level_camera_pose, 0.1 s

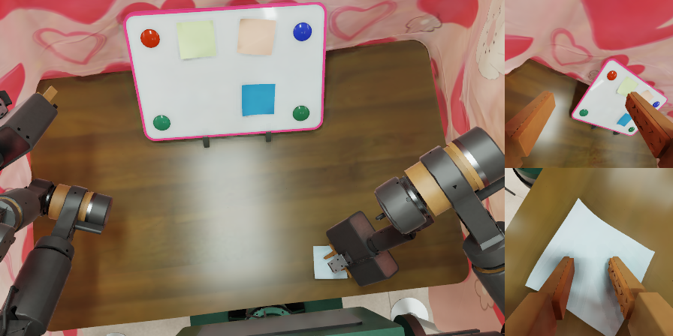R 183 1115 -21, -43 86 -26, -53 -1 85, 25. L -351 760 244, 11 65 75, 82 -49 30, 53. Camera 1132, 0 98 17, 100 0 0
R546779245457586474447499585025 L412690311511565575582451530053

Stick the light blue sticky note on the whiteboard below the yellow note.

R546779245457586474447499585026 L412690311511565575582451530052
